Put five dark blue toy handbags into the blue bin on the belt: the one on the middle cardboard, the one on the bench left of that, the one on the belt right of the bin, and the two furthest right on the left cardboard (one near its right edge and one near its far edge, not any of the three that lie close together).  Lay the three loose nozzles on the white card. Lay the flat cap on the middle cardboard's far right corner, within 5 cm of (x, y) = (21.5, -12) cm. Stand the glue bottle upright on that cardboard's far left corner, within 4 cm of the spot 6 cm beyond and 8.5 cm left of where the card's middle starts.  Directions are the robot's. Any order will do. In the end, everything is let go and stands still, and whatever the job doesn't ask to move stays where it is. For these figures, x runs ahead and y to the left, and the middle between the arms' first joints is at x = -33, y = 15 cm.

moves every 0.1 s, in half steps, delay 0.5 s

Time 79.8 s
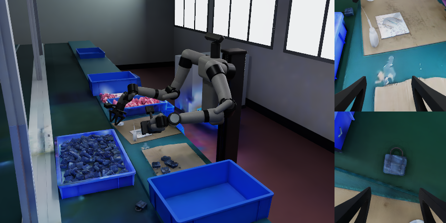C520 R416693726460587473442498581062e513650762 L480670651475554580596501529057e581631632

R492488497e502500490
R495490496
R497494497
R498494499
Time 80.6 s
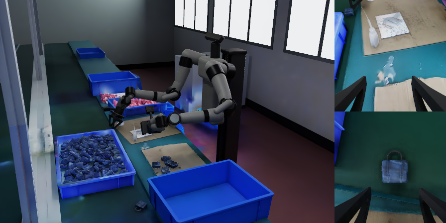C520 R414699724460586470452508587062e514649752 L480670651475554580596501529057e581631632

R488514493
R477526487
R475536482502498501500
R472536477
R479526482
R487516484
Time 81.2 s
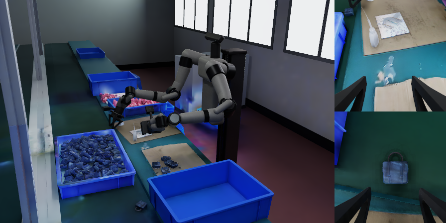C520 R413698724459586469451508587062e513649752 L480670651475554580596501529057e581631632

R490502488497498501460
R499502497500500500460
R500502500500500500474
R502504501501500498482
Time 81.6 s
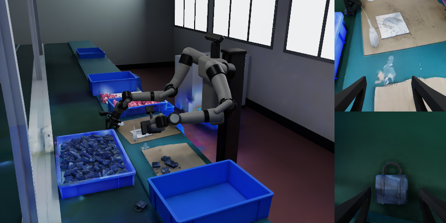C520 R409706722459586470451507587062e509642748 L480670651475554580596501529057e581631632

R503502499500500500482
R500502500500500500482
hold
R504504500
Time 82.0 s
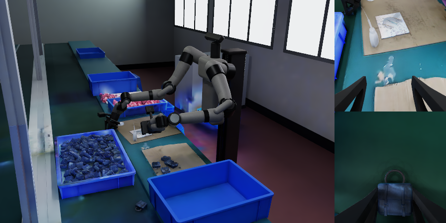C520 R407707720459586469450507586040e507638747 L480670651475554580596501529057e581631632

hold
hold
hold
hold
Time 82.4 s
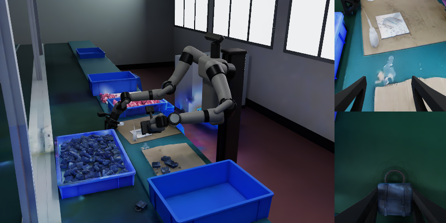C520 R407707719459585469450507586040e507638747 L480670651475554580596501529057e581631632

R501486498
R501470498
R500444494
R503428491
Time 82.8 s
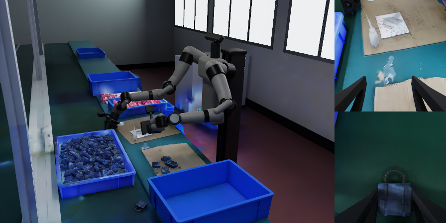C520 R407707719458585469450507586040e507638747 L480670651475554580596501529057e581631632

R509412476496496500490
R513404460491494501490
R520416435490492503490
R527428416492492505490
R533452393490490505490
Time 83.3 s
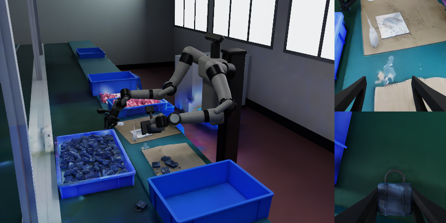C520 R407698718459585468450508586040e508640747 L480670651475554580596501529057e581631632

R534474385489492502490
R523514402491494501490
R515540414490492503490
R506556444494496500490
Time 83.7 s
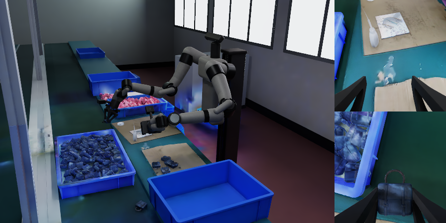C520 R410681708459583462446512583040e509640745 L480670651475554580596501529057e581631632

R499560468
R495546479
R492522480
R490498486497498503518
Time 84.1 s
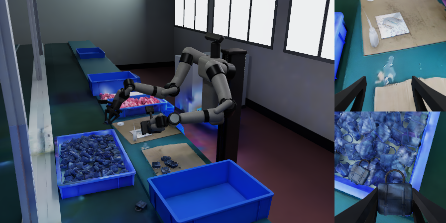C520 R416677686460578453440516578040e512638737 L480670651475554580596501529057e581631632

R494492493499500504518
R496494499499500502515
R498496499
R499496497
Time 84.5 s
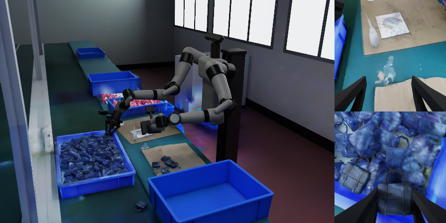C520 R417691681462579452440518578040e512636733 L480670651475554580596501529057e581631632

R499496497
R498496499
R498496499
hold
